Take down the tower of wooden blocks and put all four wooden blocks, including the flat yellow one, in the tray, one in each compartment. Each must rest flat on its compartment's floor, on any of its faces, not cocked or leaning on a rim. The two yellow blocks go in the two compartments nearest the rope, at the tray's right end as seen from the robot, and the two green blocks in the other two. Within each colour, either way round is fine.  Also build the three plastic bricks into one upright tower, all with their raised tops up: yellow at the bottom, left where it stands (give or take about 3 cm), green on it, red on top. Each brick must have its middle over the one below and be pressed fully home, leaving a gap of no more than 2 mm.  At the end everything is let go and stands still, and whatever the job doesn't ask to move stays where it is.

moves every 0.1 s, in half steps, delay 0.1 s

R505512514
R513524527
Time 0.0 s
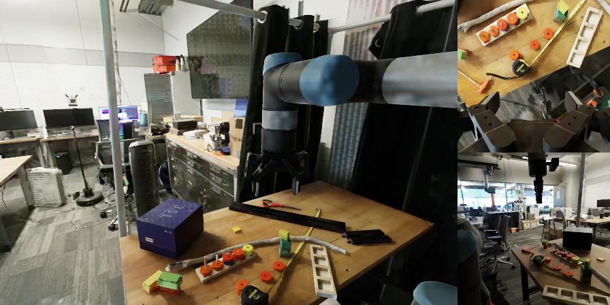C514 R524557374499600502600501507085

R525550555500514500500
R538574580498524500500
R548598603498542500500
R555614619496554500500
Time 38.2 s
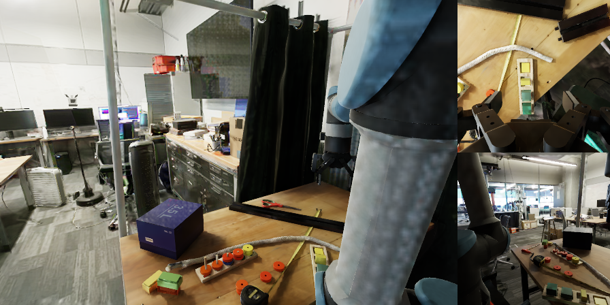C514 R582568421499600497596500474080

R570270398481472515500
R555272375481464517500
R532280352481458523500
R513286336480454527500
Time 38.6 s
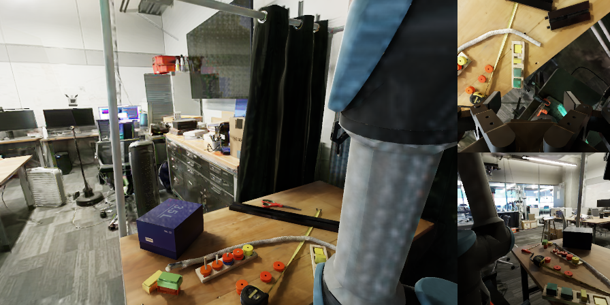C514 R591542411495599488599504484082

R488296325482450531500
R470304316484450533500
R448316311486450537500
R433324308490450539500
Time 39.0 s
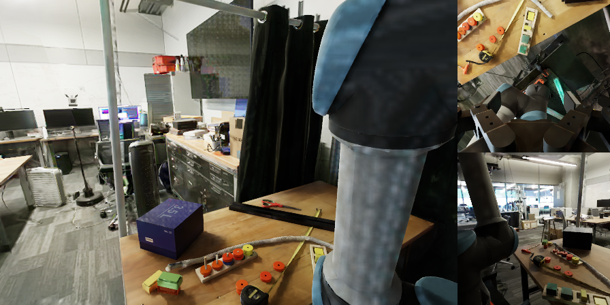C514 R591518391486596478599515504082

R413334307492452542500
R399340308494454542500
R380350311498458542500
R368358312500462544500
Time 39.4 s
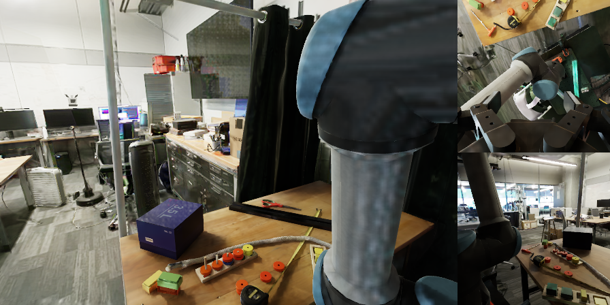C514 R582498368475592469592533522082

R352368317502466544500
R340376323504470542500
R325386330504476540500
R315394335506480538500
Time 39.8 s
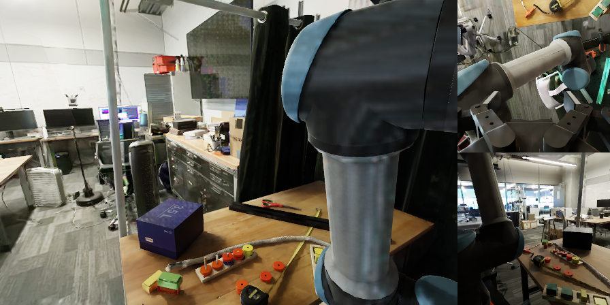C514 R566481346463586464580549535082

R300406347506486536500
R290416354506492534500
R277432371504500528500
R268444383505506524500
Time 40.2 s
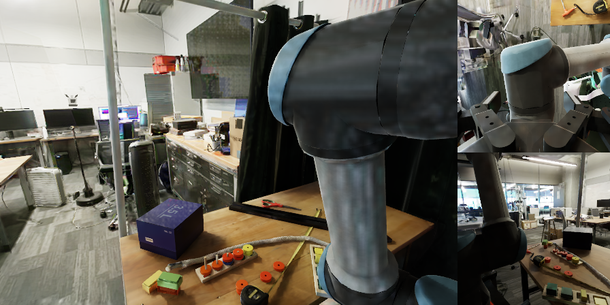C514 R547470329454580462570559541082

R257462402503516518500
R250478416501522514500
R247506442504528504500
R244530464506532494500
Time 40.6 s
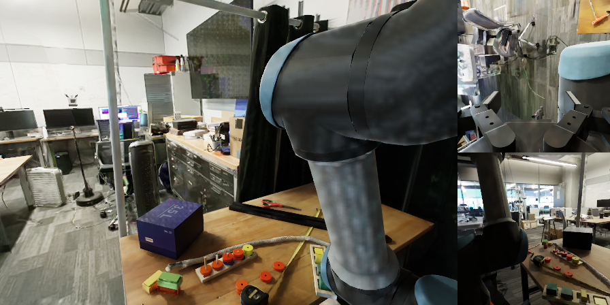C514 R516463315444575465565566538082

R254568498511534481500
R264598525514536469500
R289632556516538457500
R311658580519538447500
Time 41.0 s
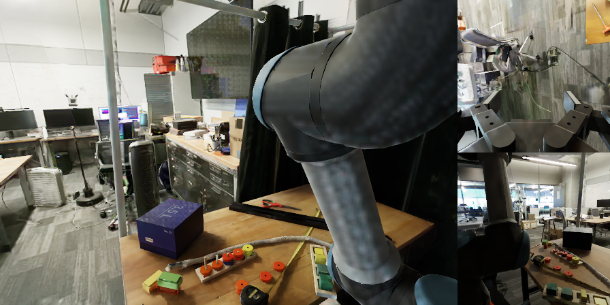C514 R490467312443578474571563532082

R344680603517538441500
R367694621518538435500
R394704634514538433500
R414710641512538435500
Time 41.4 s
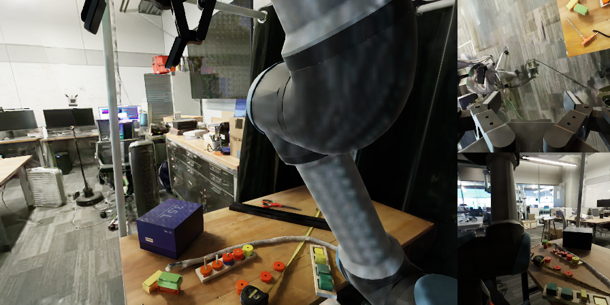C514 R467488323461591490589540522082

R432714646509538438500
R444718647505536444500
R454722648503536452500
R460724646502534460500
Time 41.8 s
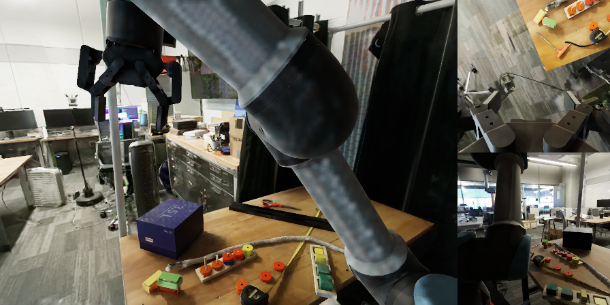C514 R458512339484599498598516508082

R464726642500532470500
R464728640499532480500
R472728639499530488500
R476730637500530492500
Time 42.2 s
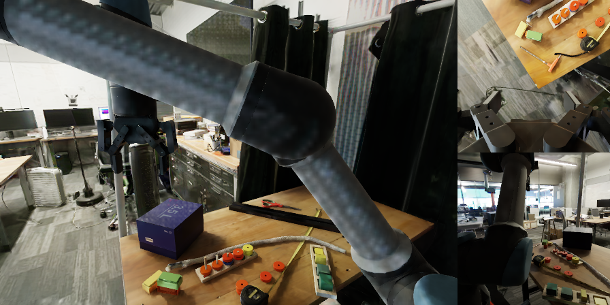C514 R453538356497600500600503495082

R489718628500526494500
R499708620500524496500
R508682605500522498500
R515658589500518498500
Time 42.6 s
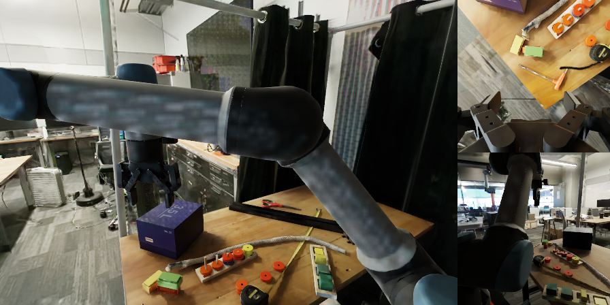C514 R450563371499600500599501484082

R516624569500514498500
R515596553500512498500
R512566535500508498500
R509544523
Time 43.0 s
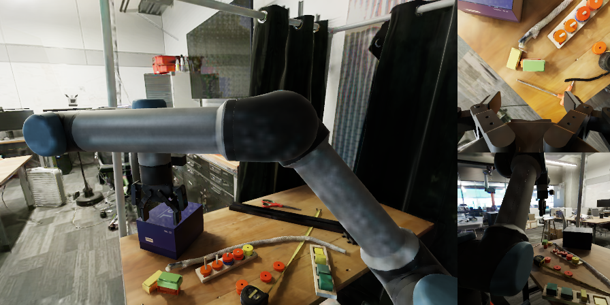C514 R451577379499600500598501478082

R507528514
R505520510
R506514506
R504512506
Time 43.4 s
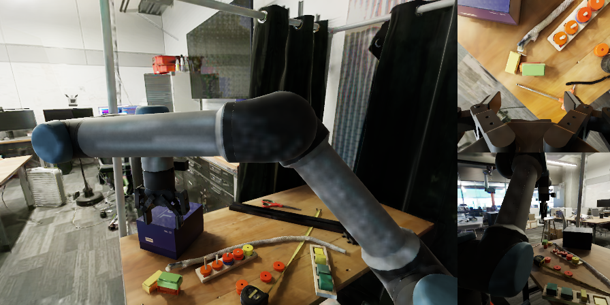C514 R452581382499600500597501476082

R502508504
R502504502
hold
hold
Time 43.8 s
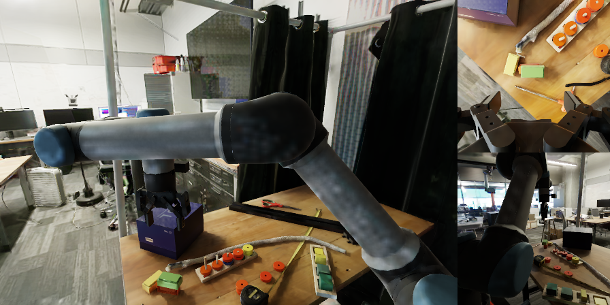C514 R452583382500600500597500476082

hold
R498496498
R498496498
R498496498
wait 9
R500518500
R500536500
R498576500
R498612500
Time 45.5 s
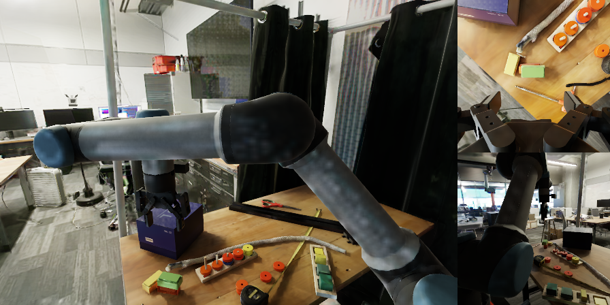C514 R452583382499600500597501476082

R498638500
R498654500
R500646498
R500632498
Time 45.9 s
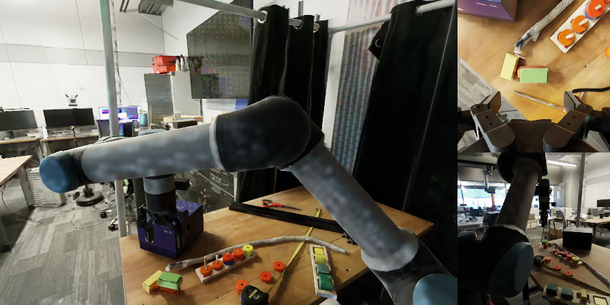C514 R451596382499600500597501476082

R502604498
R504580498
R504560498
R504546500
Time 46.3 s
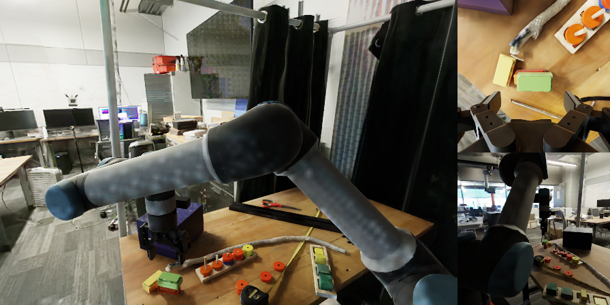C514 R451610382499600500597501476082

R504532500
R504524500
R504516500
R504512500
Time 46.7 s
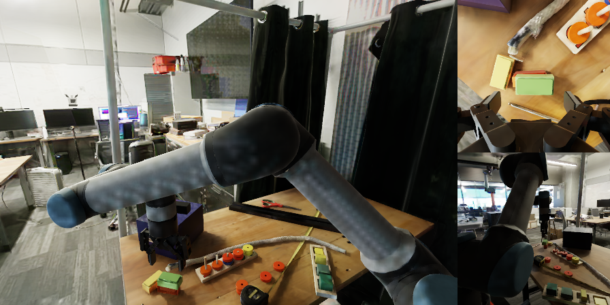C514 R451614382499600500597501476082

R504510500
R504510500
R504508500
R504506500
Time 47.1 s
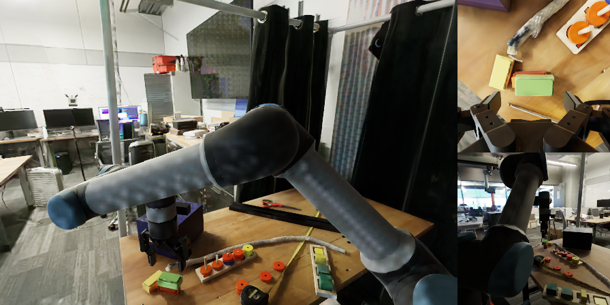C514 R451615382499600500597501476082

R504504500
hold
hold
hold
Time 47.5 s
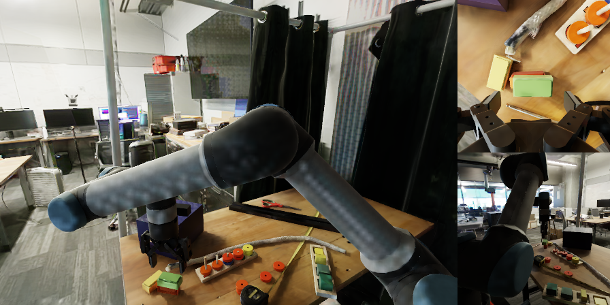C514 R452616382500600500597500476082

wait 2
R498510502
R498522502
R498540502
R500554502
R500554502
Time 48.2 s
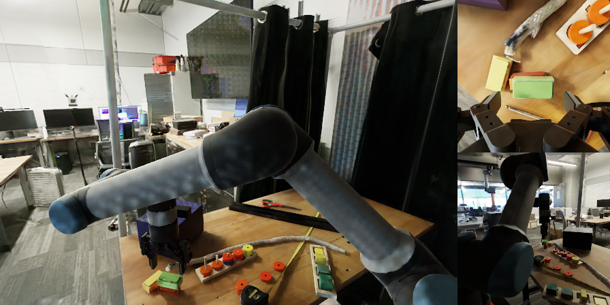C514 R451618382499600500597501476082

R500550502
R500536500
R502524500
R502514500500500498460
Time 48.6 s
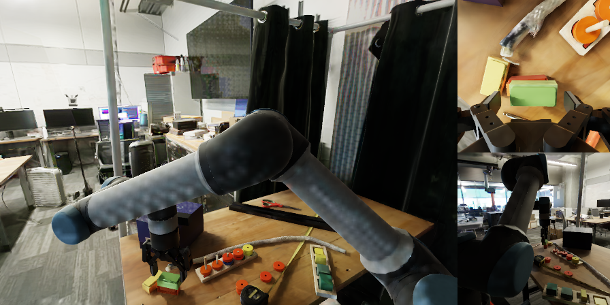C514 R451623382499600500597501476082

R502508500500500498460
R500504500500500498460
hold
R500502500500500500460
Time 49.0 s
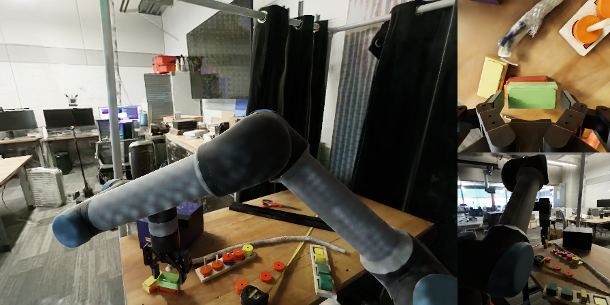C514 R452625382500600500597500476067

R498500500500500500460
R492486504500496500460
R488470505500494500460
R477466511500466500490
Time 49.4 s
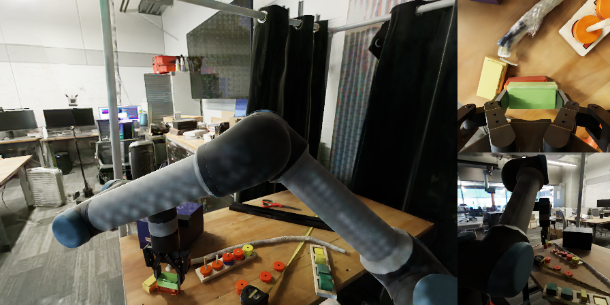C514 R452624382500600500597500476060

R469468516500440500490
R461474520500408500490
R455482524500384500490
R453488525500370500490
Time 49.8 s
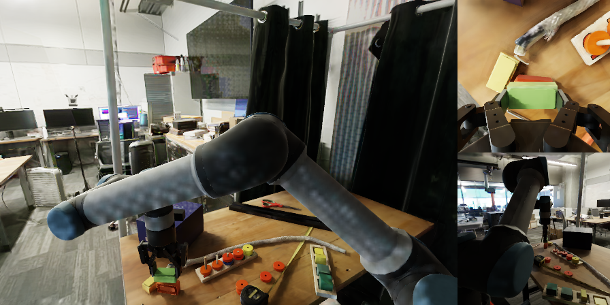C514 R449621384501600500600499497060

R451494525500360502490
R453498525500364502490
R455502524500370502490
R459508522500390500490
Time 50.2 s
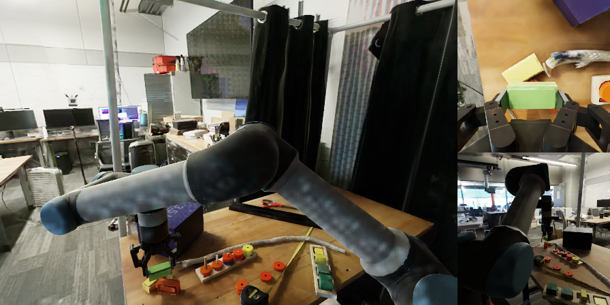C514 R444620386501600500590500544060

R463512520500408500490
R469518516500436500490
R475522513500460500490
R483524509500478500490
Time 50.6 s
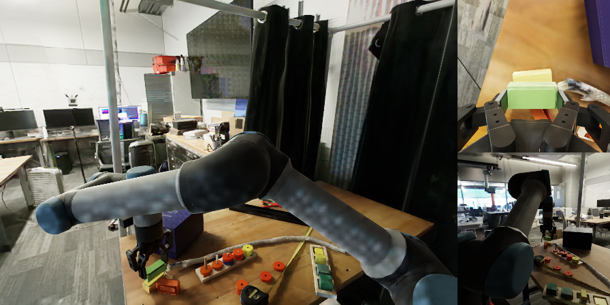C514 R439622389501600500560500580060

R490524505500488500490
R494516504
R496510502
R496504502
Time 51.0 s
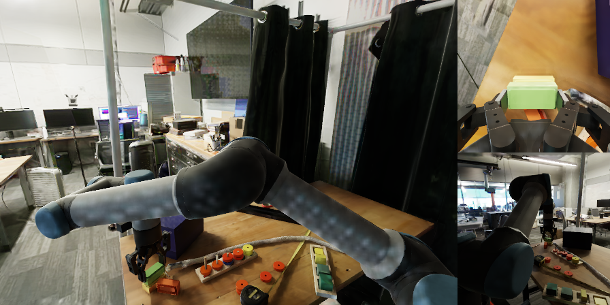C514 R437625390501600500554500584060

hold
hold
hold
hold
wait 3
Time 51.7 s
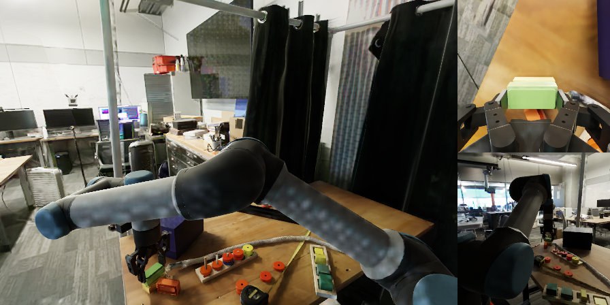C514 R437625390501600500553500585060

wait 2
R504504502
R504506502
R504510502500502500490
R504514502
R504516500
R504518500
R504520500
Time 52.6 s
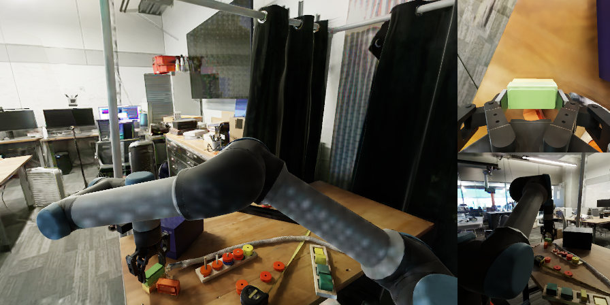C514 R437626390500600500554500584060

R504520498
R504518498
R504516498
R504516498
R504516498
R504516498
R504516498
R504516498
R504516498
R504506498
R504496498
R506476498
R506456498
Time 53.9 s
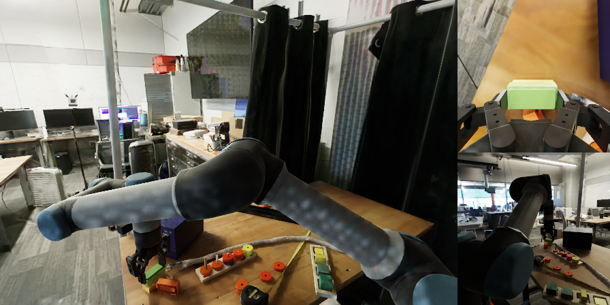C514 R437627390500600500554500584060

R504468498
R502482500500500502490
R500496500
R500506500
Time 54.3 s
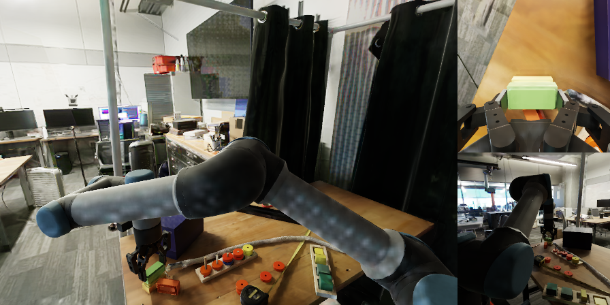C514 R437625390501600500554500584060

R500506500
hold
hold
R502496498
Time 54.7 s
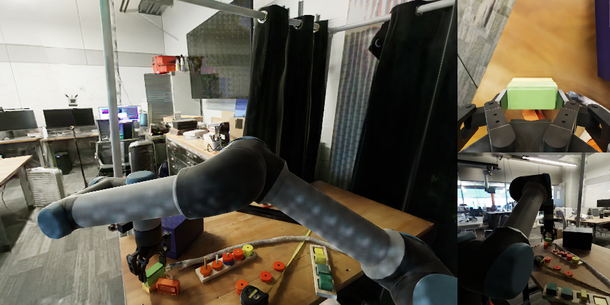C514 R437626390500600500554500584060

R502496498
R502494498
R502494498
R500494500
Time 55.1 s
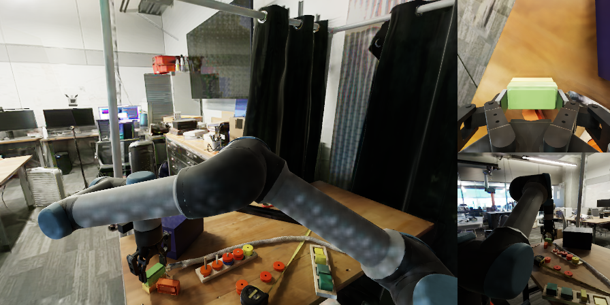C514 R437626390500600500554500584060

R500496500
hold
hold
hold
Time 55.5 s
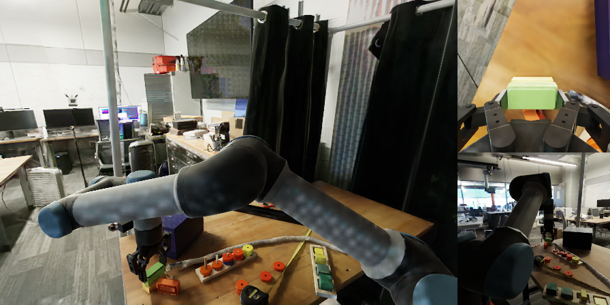C514 R437625390500600500554500584060

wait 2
R500504500
R502508498
R502512498
R502516498
R502518498
R500518498
R500520498
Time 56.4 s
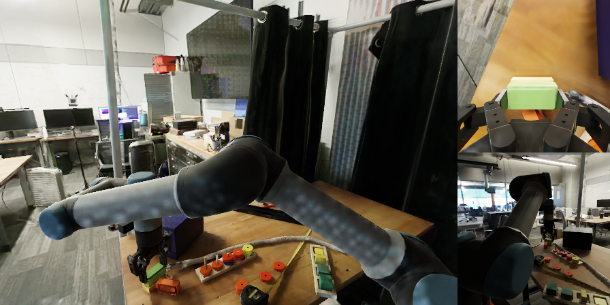C514 R438626390499600500554500584060

R500520498
R500518498
R500518498
R502516498
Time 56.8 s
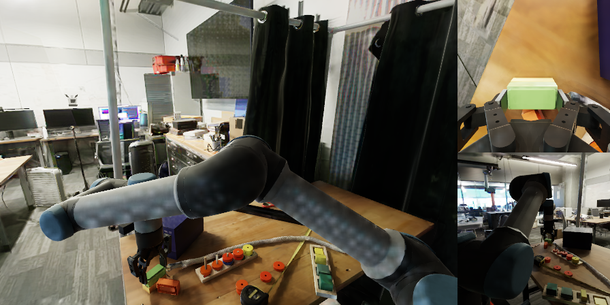C514 R437627390499600500554501584060

R502516498
R502514498
R502514498
R502512498
R502510498
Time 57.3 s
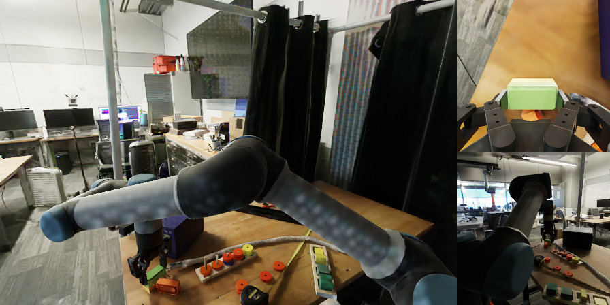C514 R438628390499600500554501584060

R500508498
R500508498
R502506498500500498516
R502504498500500498516
R502500498500500498516
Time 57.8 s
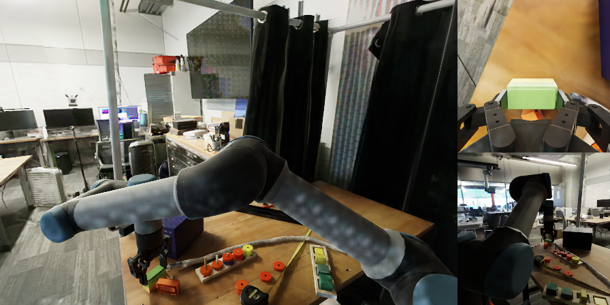C514 R438628390499600500554500584060

R502498498500500498516
R504482498500500498516
R506466496
R519450489500480500500
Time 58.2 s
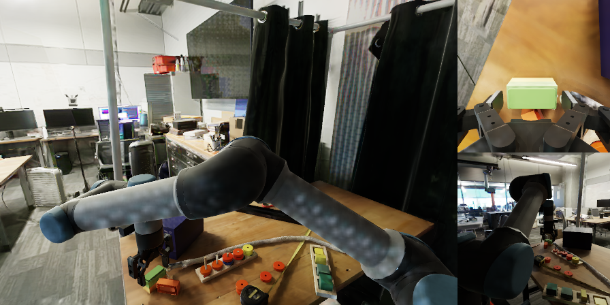C514 R438628390500600500554500584076

R531434482500462500500
R545430474500446502460
R556430471500434502460
R558444469500440502460
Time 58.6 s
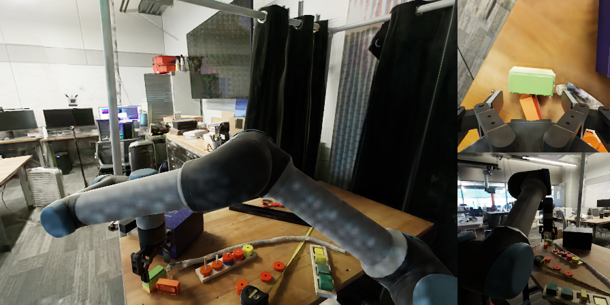C514 R442623388501600500543500590076

R556458469500448502490
R541478476500466502468
R529492482500478502481
R517500489500488502495
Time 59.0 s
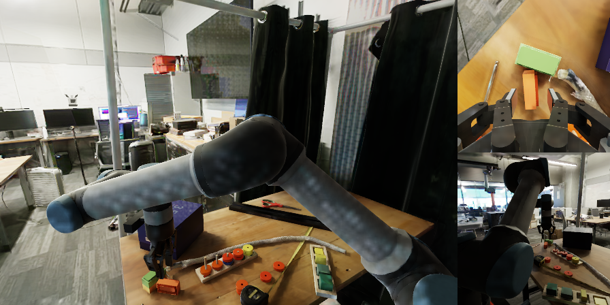C514 R448619386501600500524500597041

R506506492500494502500
R502502494
R498498496
R498494496
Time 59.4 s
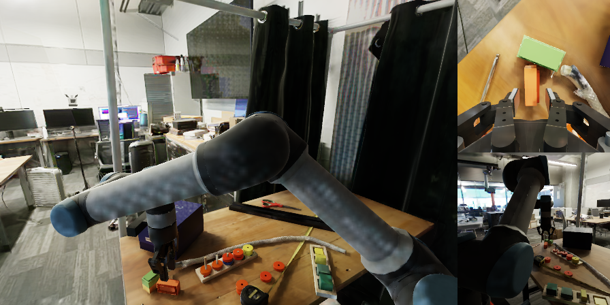C514 R450620384501600500519500598035

R496492498
R496490498
R496490498
R496490498
R496490498
R498492498
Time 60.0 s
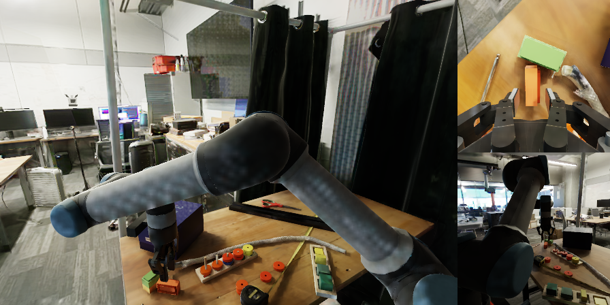C514 R450620384501600500519500598035

R498494500
hold
hold
hold
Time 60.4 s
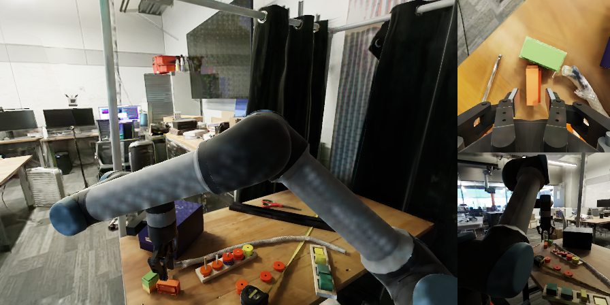C514 R450619384500600500519500598035

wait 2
R502516502
R502530502
R504548502
R506564502
R506566502
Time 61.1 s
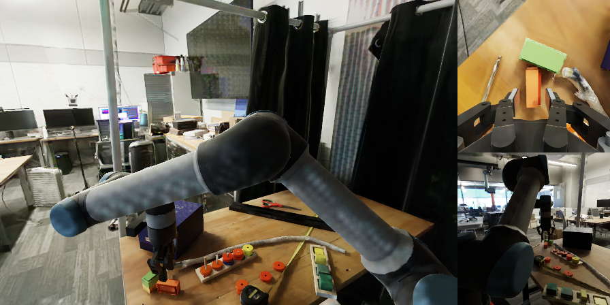C514 R449620384499600500519500598035

R506562502
R506546502
R508534502
R508524502500500496464
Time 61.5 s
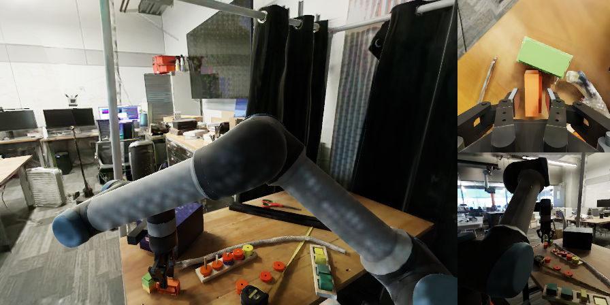C514 R449627384499600500519500598035

R508518502500500496464
R508516502500500496464
R508514502
R506512500500500498473
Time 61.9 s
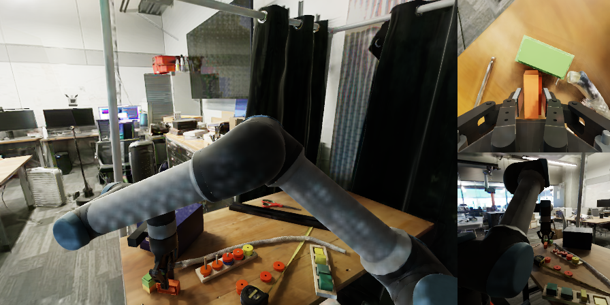C514 R449628384499600500519500598027

R504506500500500498478
R512494493500500498478
R519484485500500498478
R536484470
R546484457
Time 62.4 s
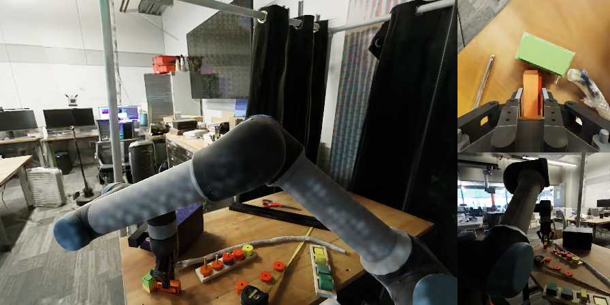C514 R451628384500600500519500598022

R543492456
R536498462
R526506471
R515510481
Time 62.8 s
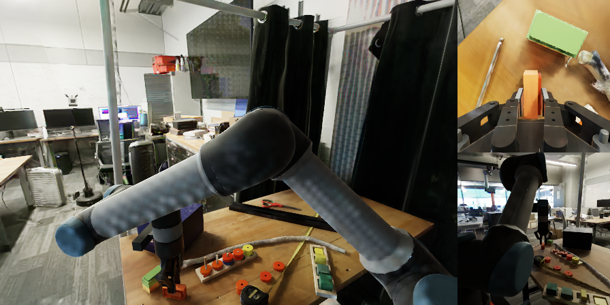C514 R456627379501600500519500598022

R509506488
R502502494
R502502494502500502516
R500502496500500502516
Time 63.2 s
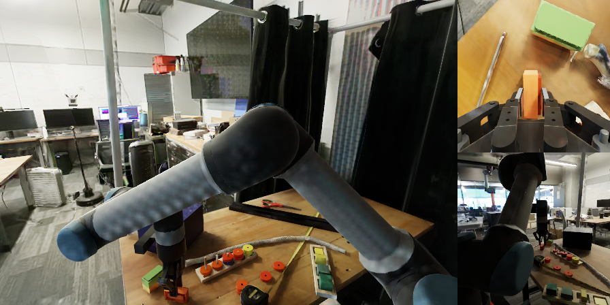C514 R457628378501600500519500598022

R500502496500500500516
R500502496500500500516
R500486496500504500515
R502472496498506498500
